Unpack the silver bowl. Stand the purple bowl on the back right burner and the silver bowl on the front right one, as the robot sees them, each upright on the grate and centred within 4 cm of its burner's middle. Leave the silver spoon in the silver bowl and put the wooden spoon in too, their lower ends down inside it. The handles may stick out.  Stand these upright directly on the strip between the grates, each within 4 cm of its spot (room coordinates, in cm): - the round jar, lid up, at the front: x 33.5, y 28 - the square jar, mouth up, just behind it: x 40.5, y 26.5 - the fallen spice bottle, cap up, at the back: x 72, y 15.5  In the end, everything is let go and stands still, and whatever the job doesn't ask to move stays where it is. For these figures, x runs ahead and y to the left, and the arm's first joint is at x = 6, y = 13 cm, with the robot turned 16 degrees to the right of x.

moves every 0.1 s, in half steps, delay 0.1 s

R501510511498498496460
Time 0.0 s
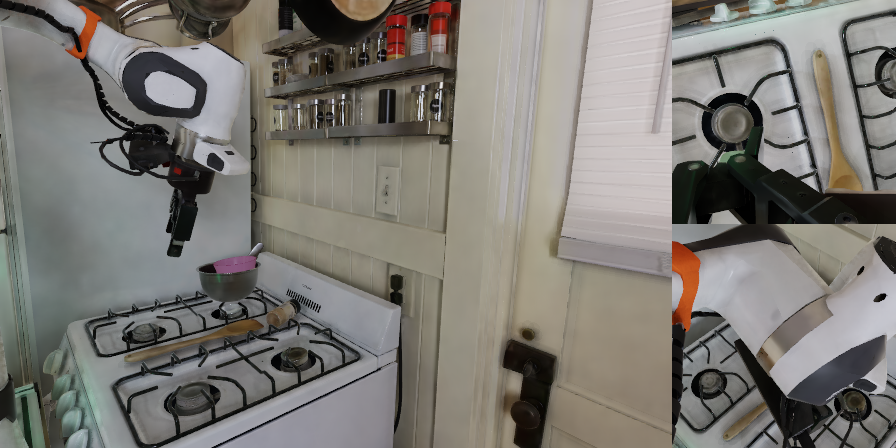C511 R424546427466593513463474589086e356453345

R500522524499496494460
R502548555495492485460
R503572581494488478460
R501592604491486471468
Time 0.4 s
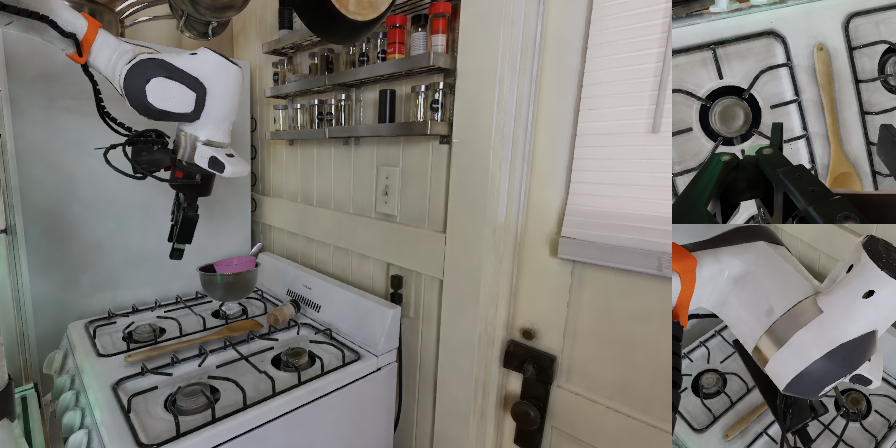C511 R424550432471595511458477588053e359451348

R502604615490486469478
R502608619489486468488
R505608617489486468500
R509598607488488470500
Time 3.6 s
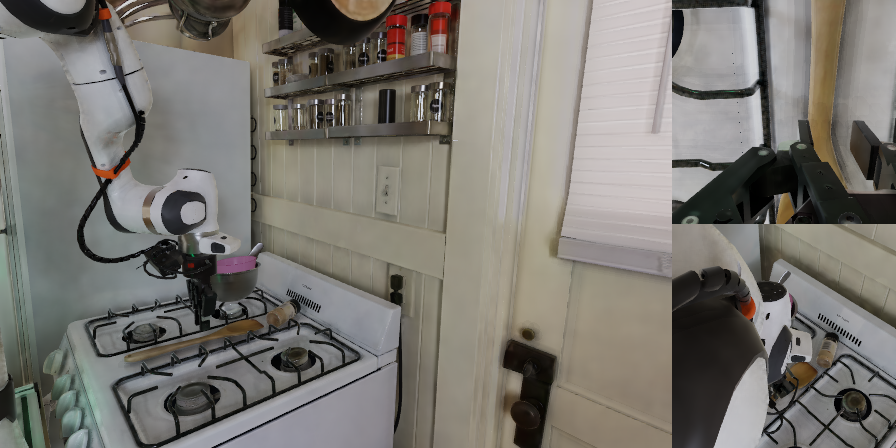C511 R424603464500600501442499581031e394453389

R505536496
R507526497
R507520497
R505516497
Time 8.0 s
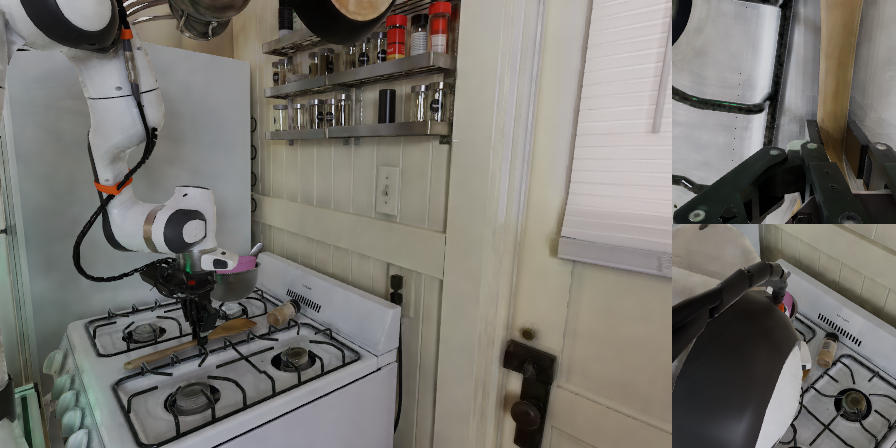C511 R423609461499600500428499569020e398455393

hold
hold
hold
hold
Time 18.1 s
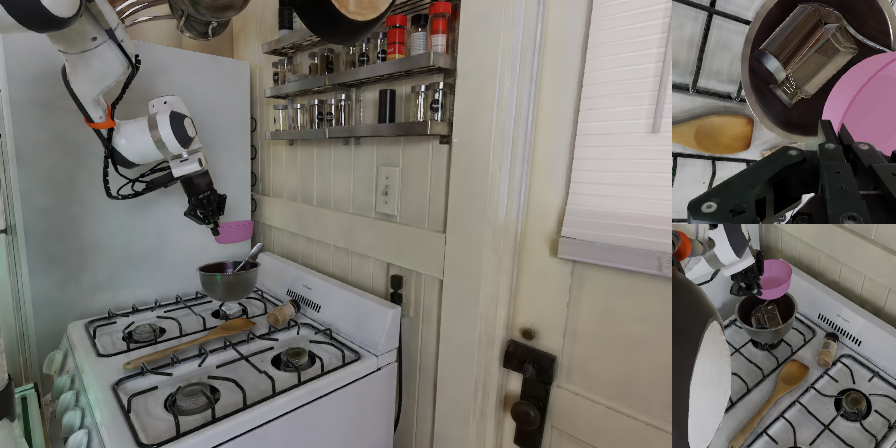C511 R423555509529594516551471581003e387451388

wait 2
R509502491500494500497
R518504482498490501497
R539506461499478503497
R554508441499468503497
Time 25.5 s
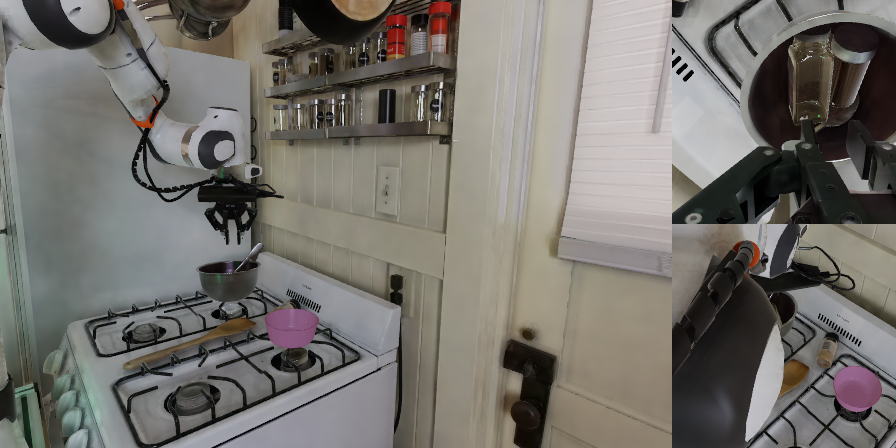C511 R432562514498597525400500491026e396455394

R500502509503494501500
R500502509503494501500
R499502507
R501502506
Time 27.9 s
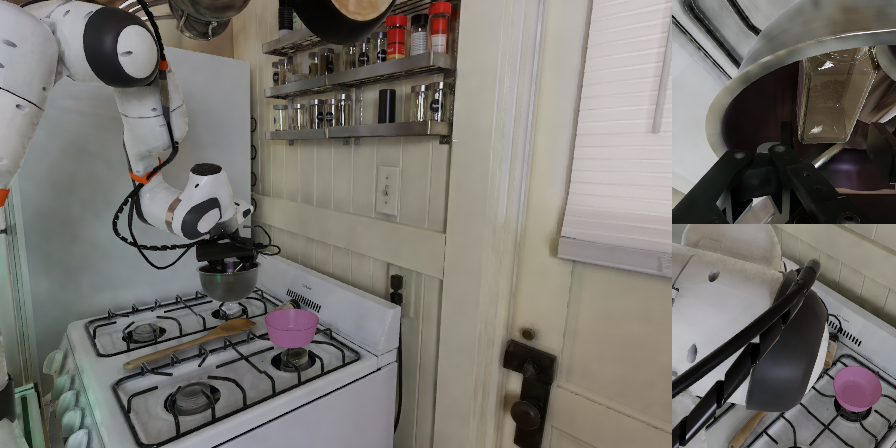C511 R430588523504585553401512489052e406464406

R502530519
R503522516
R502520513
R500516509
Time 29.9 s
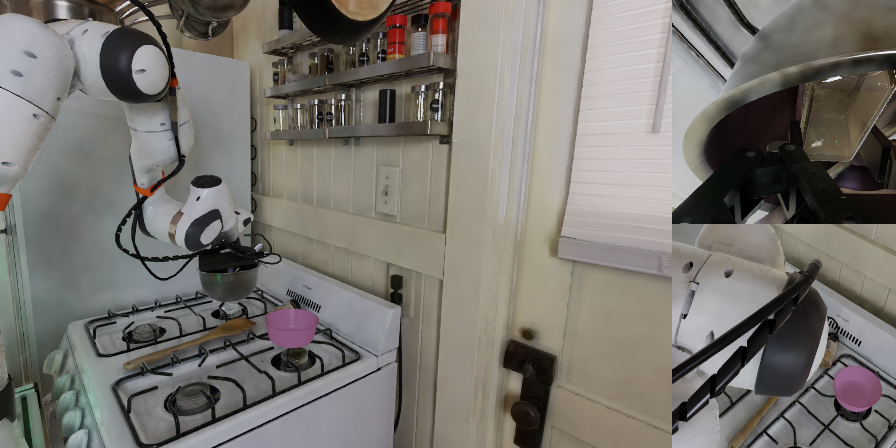C511 R430592526505584554402514488042e407468411

R499504494498500501460
R499504494498500501460
R500496496
R500488496
R498470496
R498452496
R496414495
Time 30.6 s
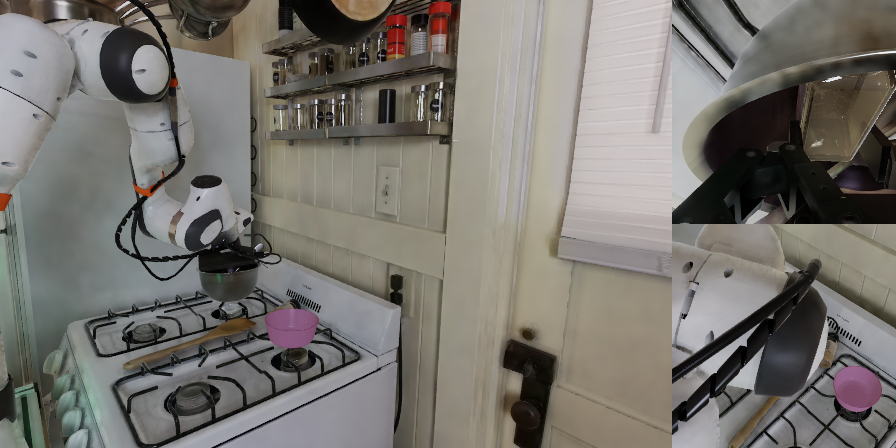C511 R430592526505584554402514487042e407467410

R494374496
R493346495
R495334489
R497356484
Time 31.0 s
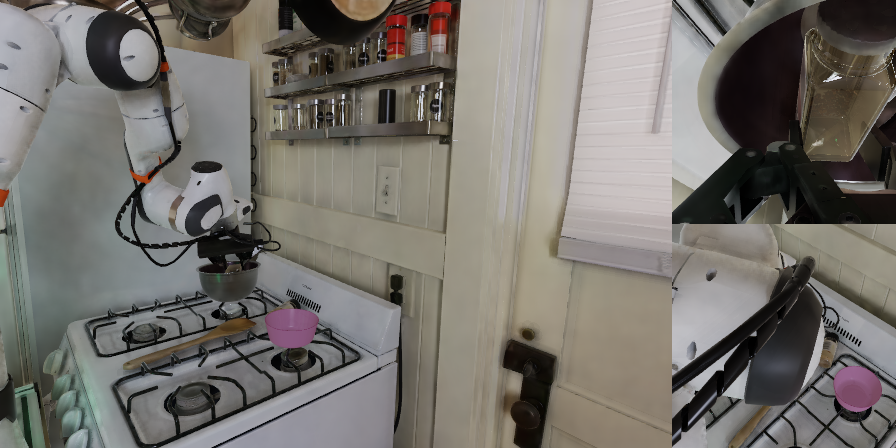C511 R429580527503585553402513486042e404463405

R497384479
R499422479
R500446482
R503460488
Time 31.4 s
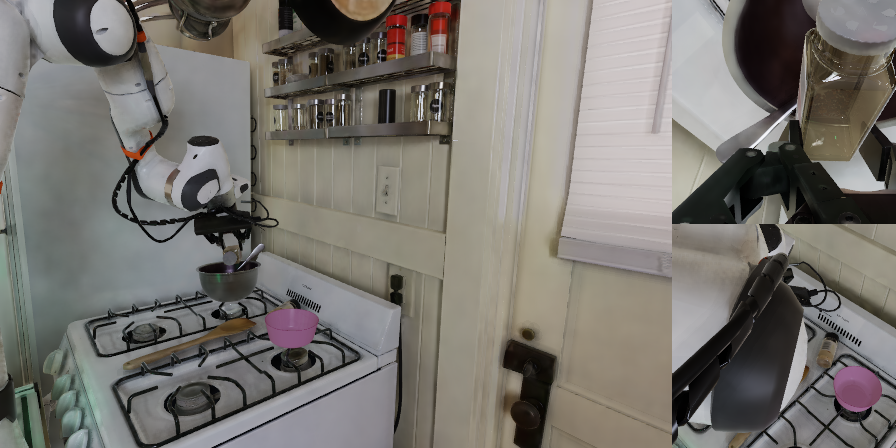C511 R428570525504585553402513487042e400458398

R505462491
R505460496
R505462496
R502472495
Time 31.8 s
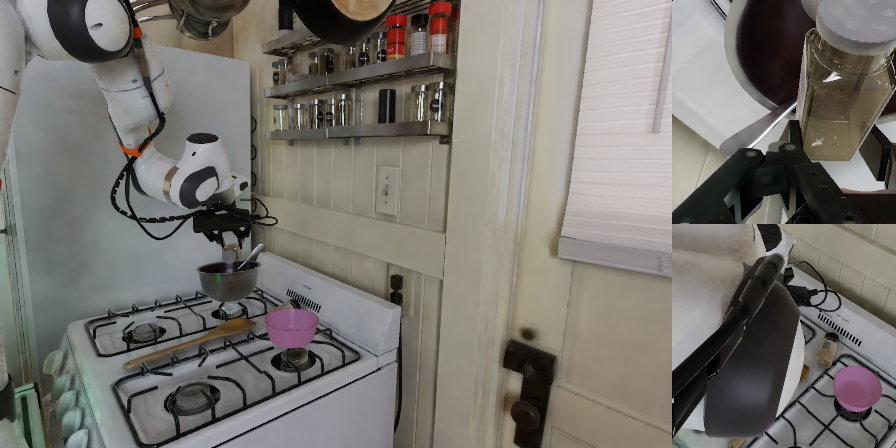C511 R428567525504584553401512488042e399457397

R502486495
R501498497
R500504500
R501506502
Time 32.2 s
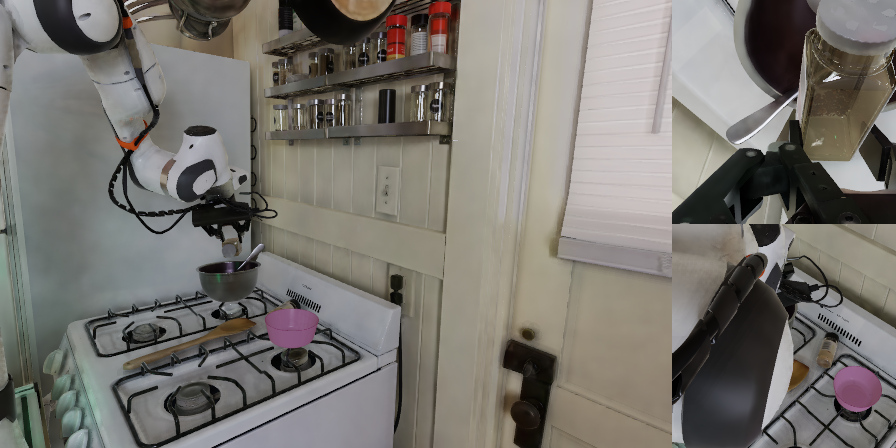C511 R428565524505584553402514488042e397455395

R502504504
R503502505
R501502506
R501502506
R501502506
R501502506
R501502506
R496502497495500498490
R492500488488498497490
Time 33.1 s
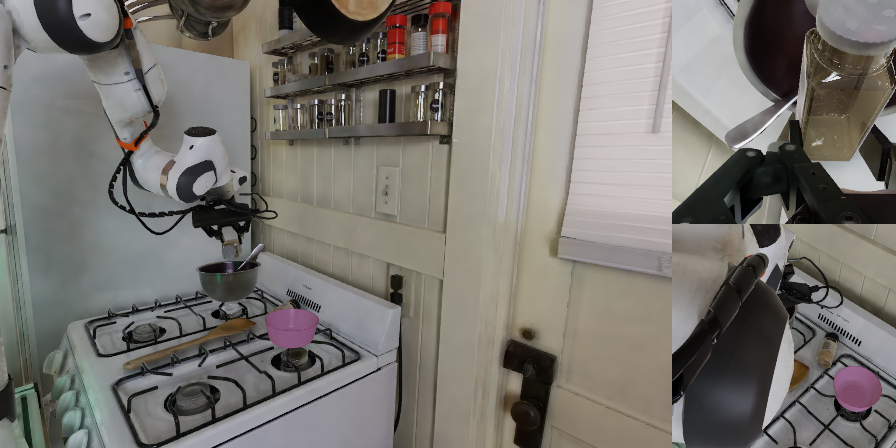C511 R428565523505585553402514487042e397455395

R483498464472496493490
R477494442460496490490
R470486419446496484490
R466480401438498481490
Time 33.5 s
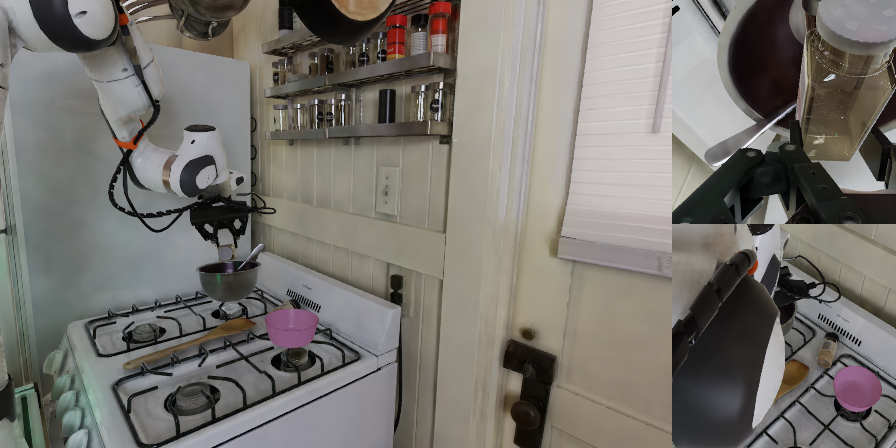C511 R424568518504592538403513479042e394455394

R464480393434498478490
R467484389433498477490
R469494389432498475490
R471504390432496475490
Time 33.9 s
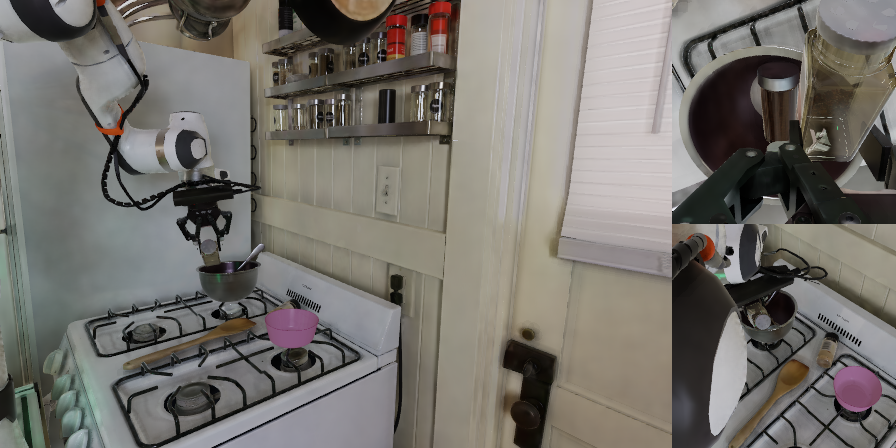C511 R416567502511599504406512468042e389453392

R473514393434496474490
R471522398435496476490
R471534403435496476490
R468542406437496475490
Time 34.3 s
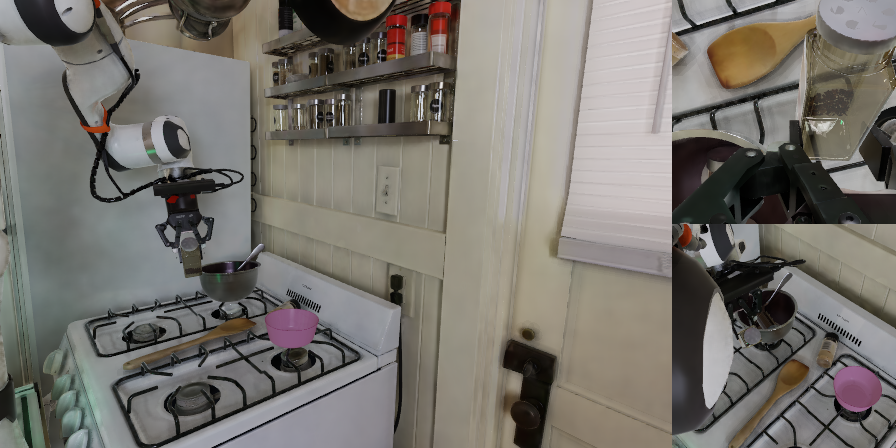C511 R411569486520595475409509460042e388454395

R469550408439494474490
R470554410439494474490
R472566414441494475490
R472574418446494475490
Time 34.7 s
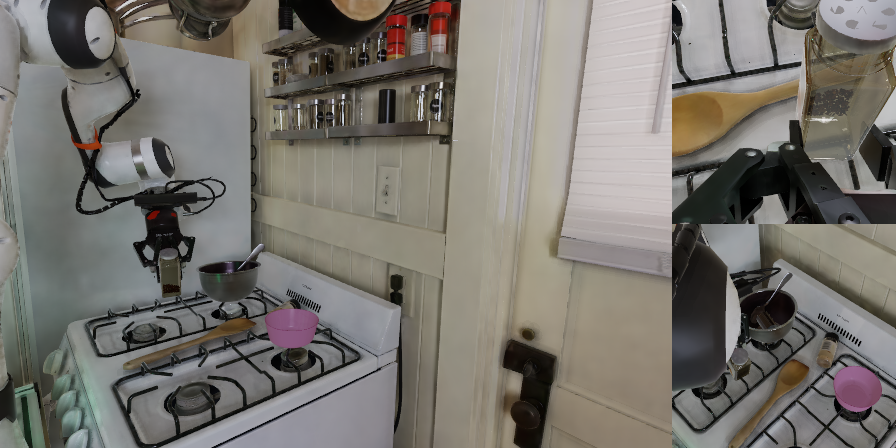C511 R403578468530577444412500453042e389460406

R480588436456496477490
R488596452465496479490
R501590475478498482490
R510580489488500484490
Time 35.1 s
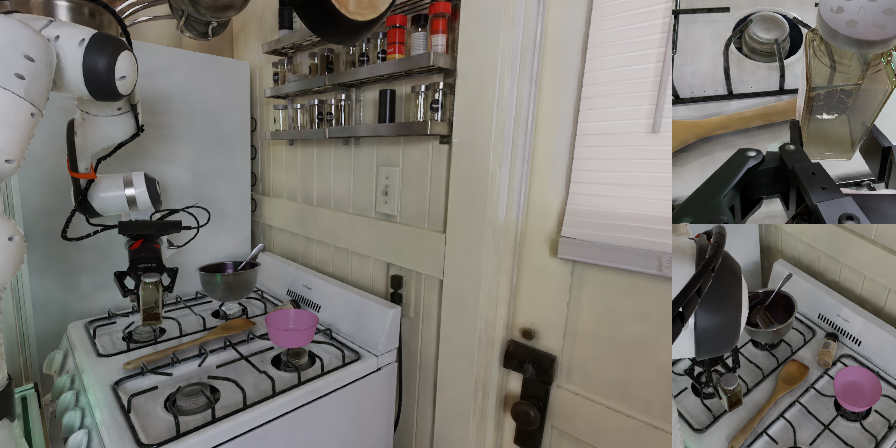C511 R398590458535564431413494451042e390467416

R516560501495502485490
R517546507499500485490
R517534512502500486490
R515528513504500485490
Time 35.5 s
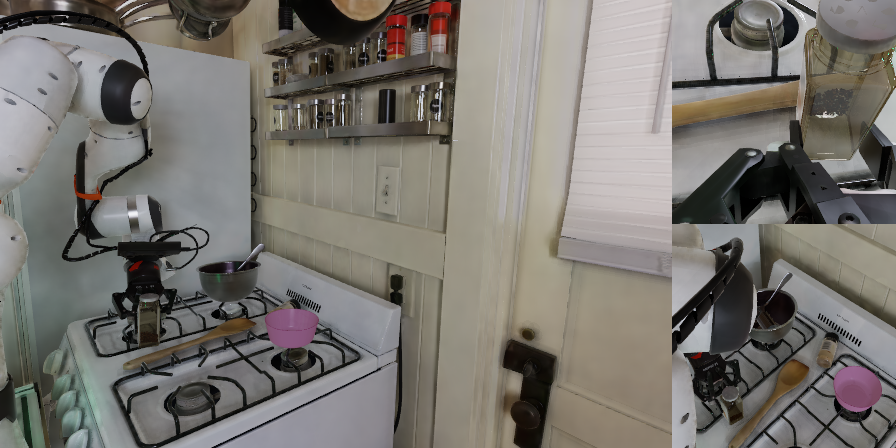C511 R397601456535559427413492451042e392475424

R515522513505500487490
R515518513505498487490
R516514510505498487490
R516510510506498486490
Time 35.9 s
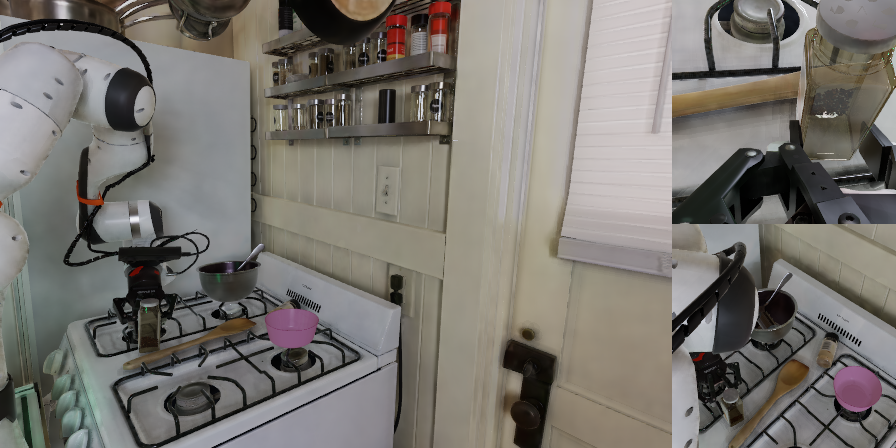C511 R397603456535558427413492452042e393477425

R516508510507498488490
R516506510507498488490
R516504510507500488490
R515504508506500488490
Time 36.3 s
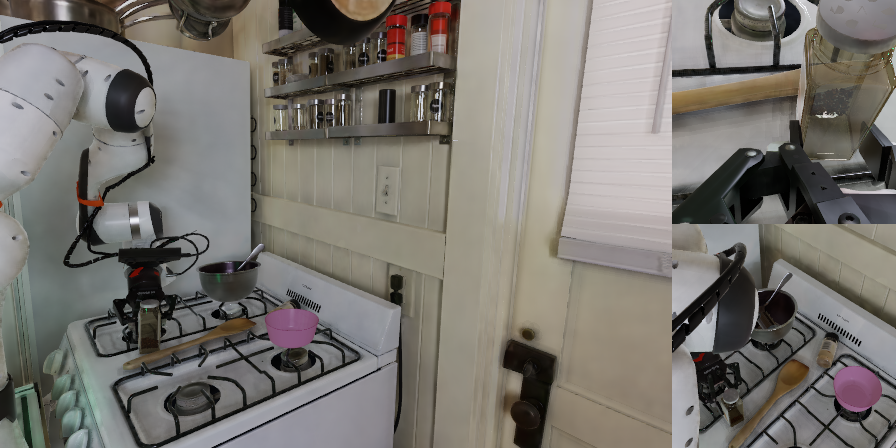C511 R398604456536559427413493451042e392477426

R512504507504500489490
R507502505503498492490
R504502503
hold
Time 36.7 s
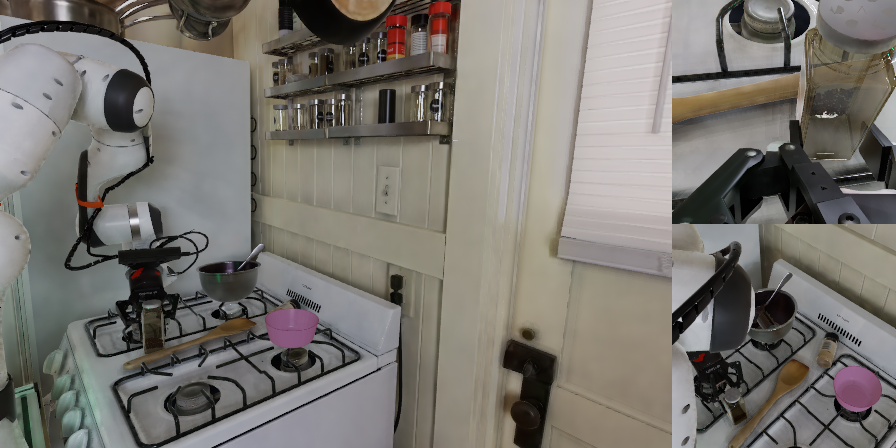C511 R399604457539558429413499451042e392477426

hold
hold
hold
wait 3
R500500500501500502514
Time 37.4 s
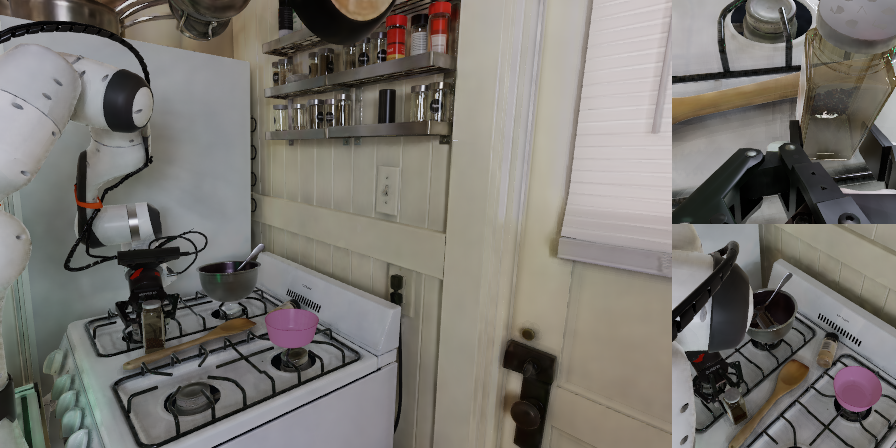C511 R399604457540558429413499451042e391477426

R500498500501500502511
R500498500501500502511
R500498500501500502506
R496492506
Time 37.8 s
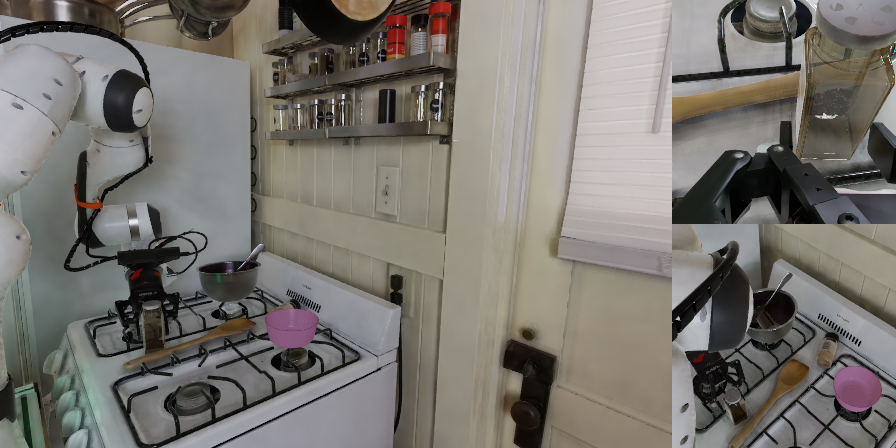C511 R399604457540558429413499451053e391477426

R493486512
R488462521504502503500
R482440527509504505500
R484400521517508507500
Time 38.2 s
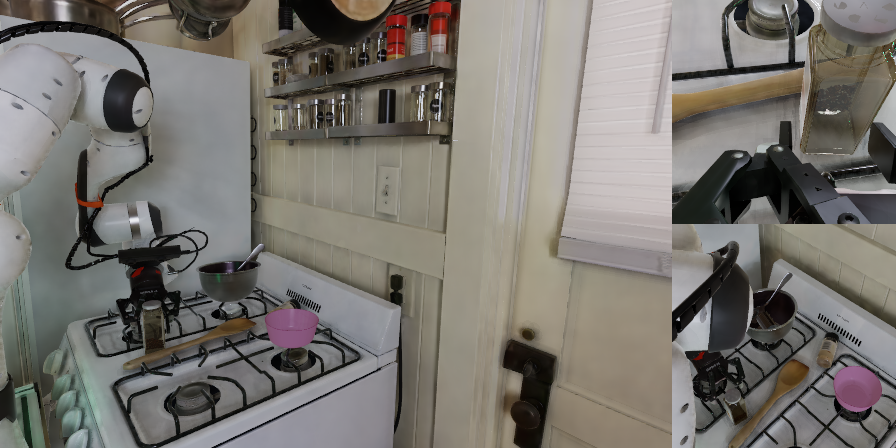C511 R399603460539560430413500451053e391475424

R486366511526510512500
R498346510536512514500
R509340509544514517500
R524360522551514518500
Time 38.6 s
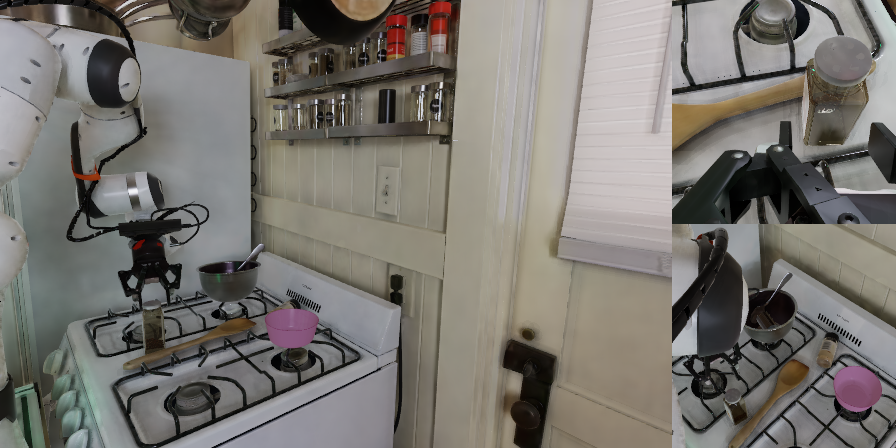C511 R399584467532572438410504457053e389465413

R535380532553516519500
R544408550556516520500
R550430563556516520500
R552450575557516522500
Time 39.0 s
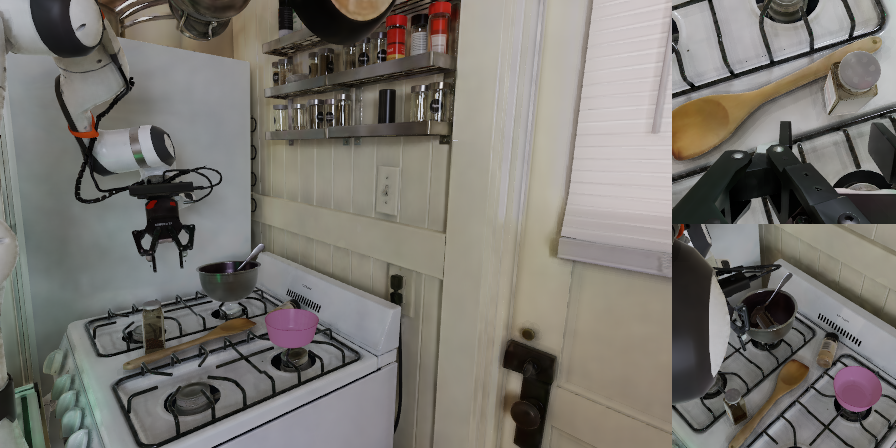C511 R406567476521589460406508468053e387454397

R553462583557516522500
R551474589557516522500
R551480593557516522500
R549486597556516520500
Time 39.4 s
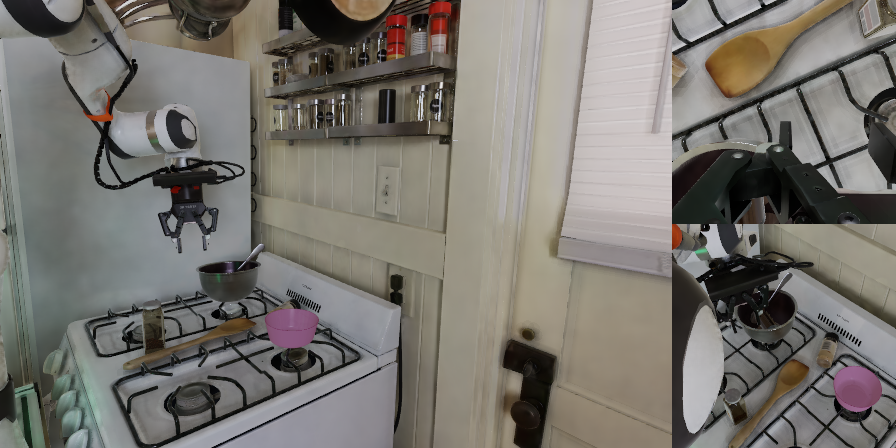C511 R415562491509599488402507479053e387452390

R549490598556516520500
R542496588551514518500
R536502580545512516500
R525508561533508513500
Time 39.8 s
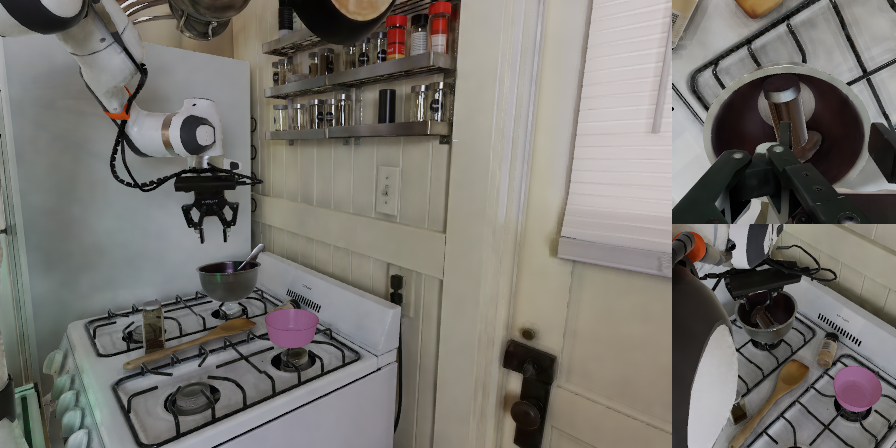C511 R423560506502599516401503490053e389452390

R515510546525504510500
R504510527514502506500
R498508514507500505500
R495506504
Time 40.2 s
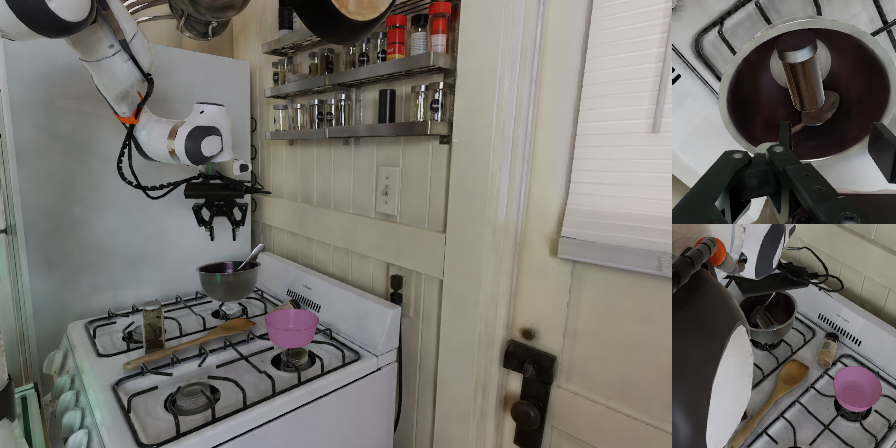C511 R426560511499597525400501493053e391453391

R495506503
R495506503
R495506503
R496506502
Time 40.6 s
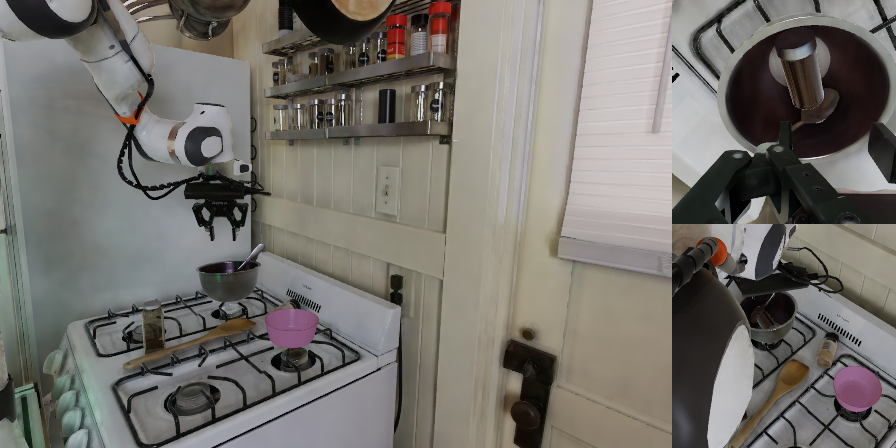C511 R425560512498597526400500493053e391453391

R498506501
hold
hold
hold
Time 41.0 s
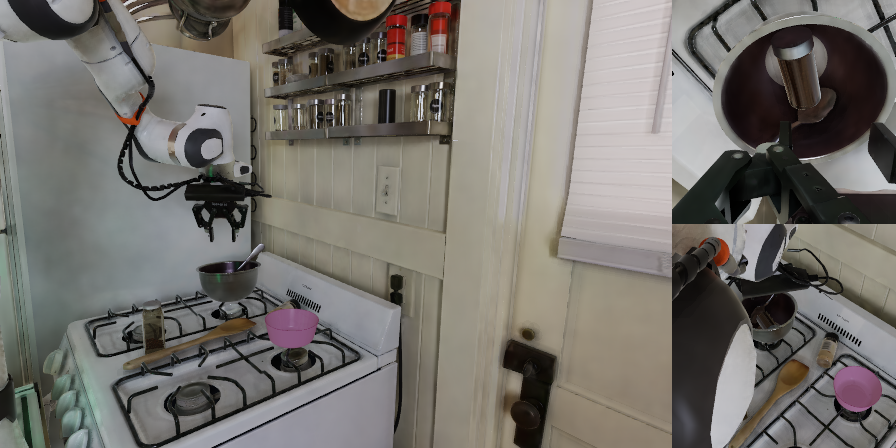C511 R425561512497597526400499492053e391453391

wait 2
R502514504499494498500
R503528507499490498500
R506568517499478498500
R509600527498470496500
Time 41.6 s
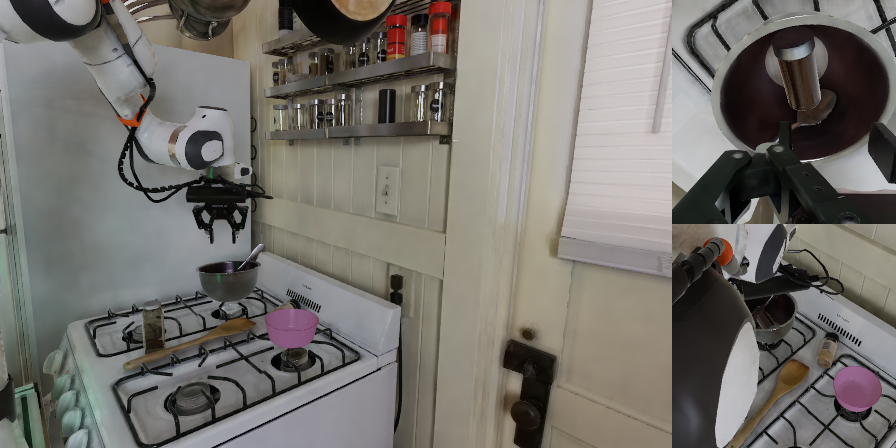C511 R425564512497597526401500488053e393454394

R510630535498466496500
R511646541497466495500
R511634541498474496500
R510618540498482496500
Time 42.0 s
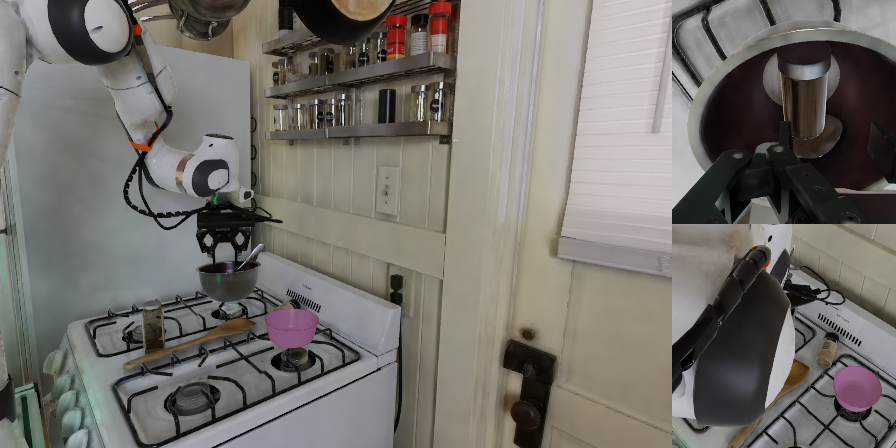C511 R425584515494597524404501473053e400460402

R508588536501488497500
R506564531501492497500
R504544527
R504530522
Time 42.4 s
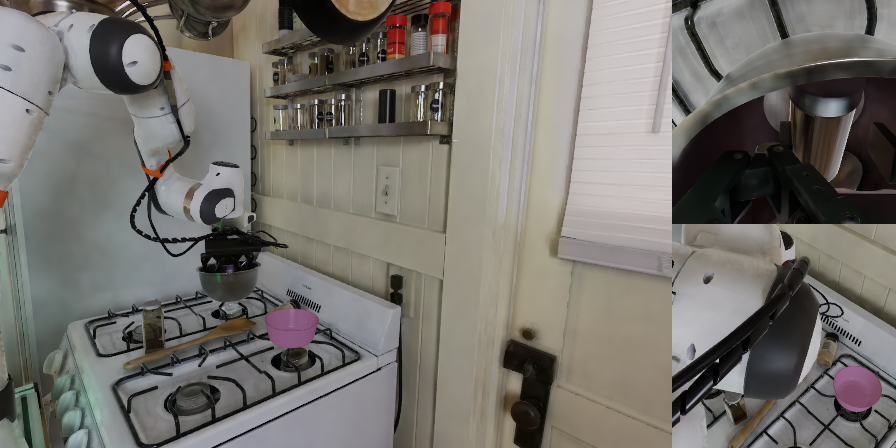C511 R426596518492597525405500469053e406466409

R504520518
R503514516
R502510514
R504506513
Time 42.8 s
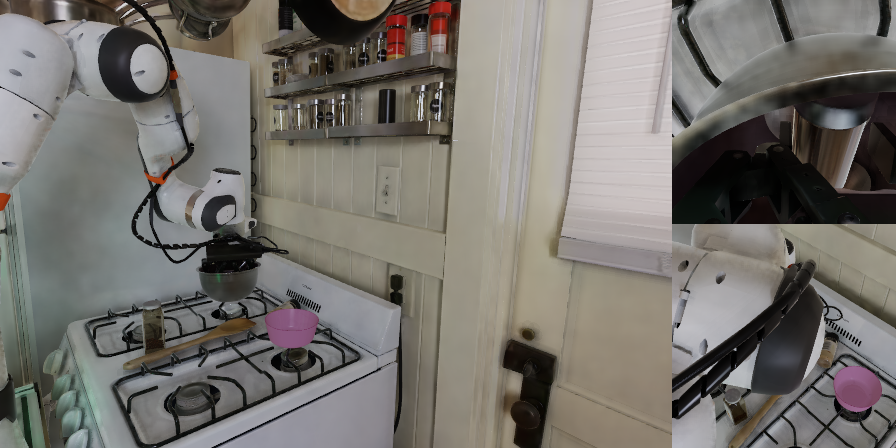C511 R426599518492597525405500468053e407468411

R503502512
R503500512
R503500512
R503500510
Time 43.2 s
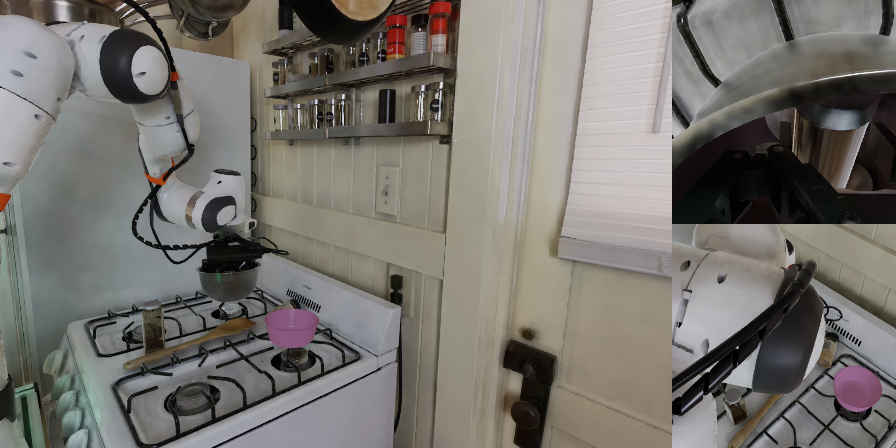C511 R426599519492597525405501468053e407469412

R502502508
R501502506
hold
hold
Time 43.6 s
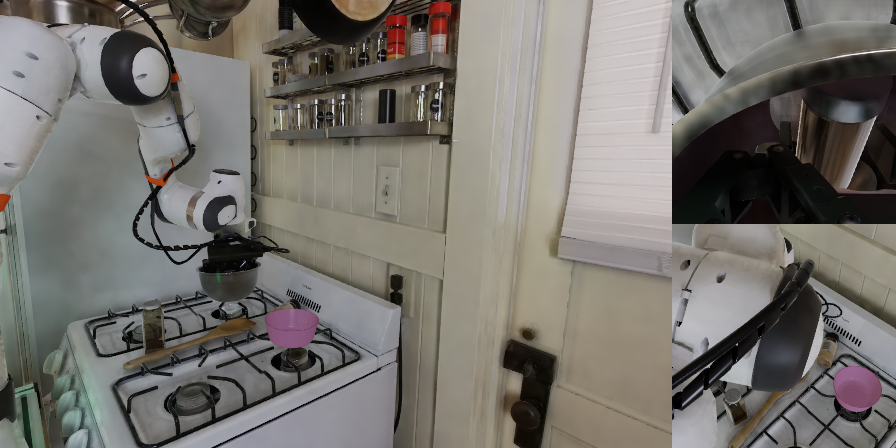C511 R426599520493597525406502466053e407469412

hold
hold
R498498496
R498498496
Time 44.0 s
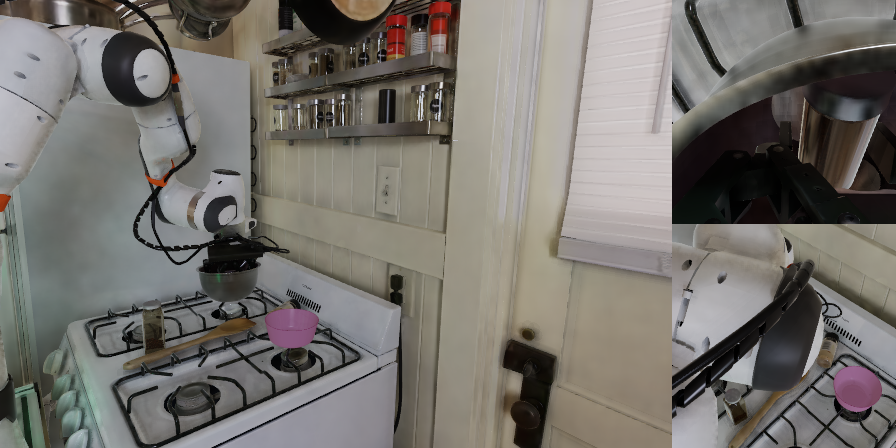C511 R427599520494597525405502467053e407469413

R498498496
R498498496
R498498496
R498498496
R498498496497500499460
R499498498497500499460
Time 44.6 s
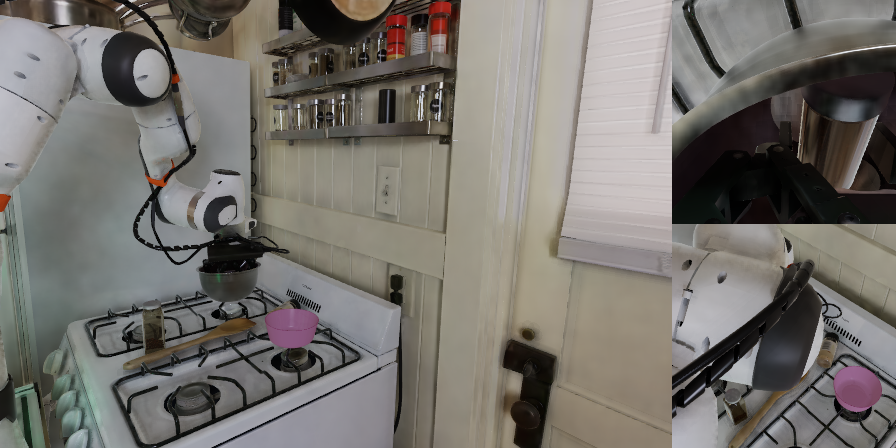C511 R426600520494597524405502468050e407469413

R499498498500500500460
R502496499500500500460
R502496499500500500460
R502496499500500500460
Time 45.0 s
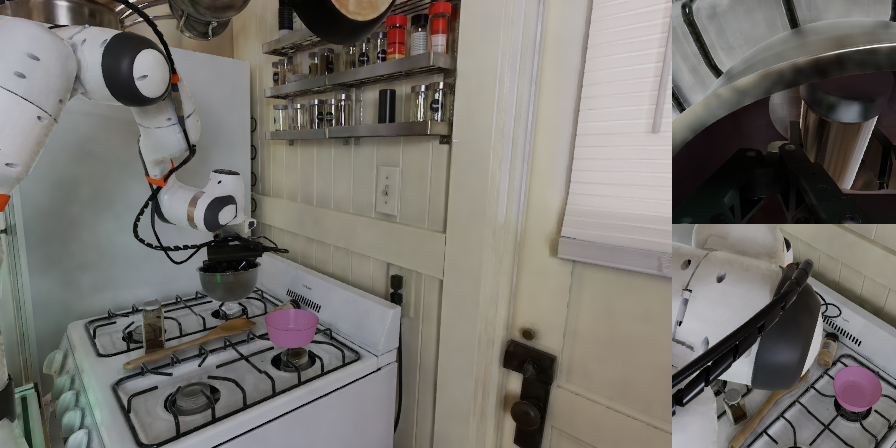C511 R426600520494597524405502468042e407469413

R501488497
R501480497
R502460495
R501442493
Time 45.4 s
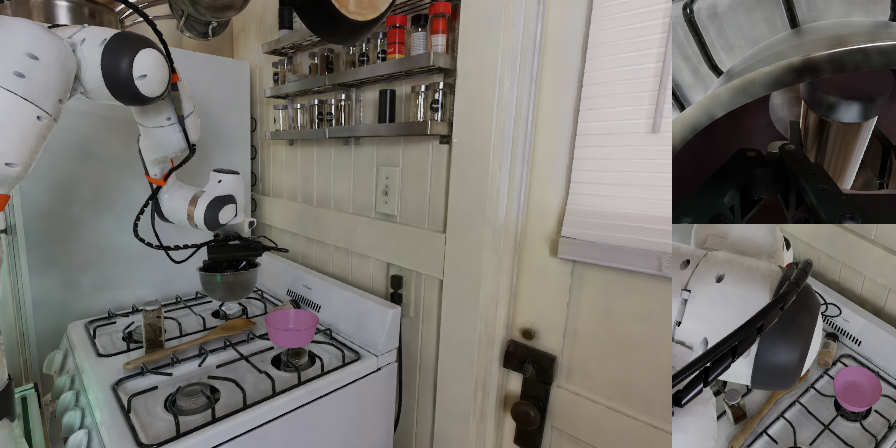C511 R426598520494597523405502467042e406468412

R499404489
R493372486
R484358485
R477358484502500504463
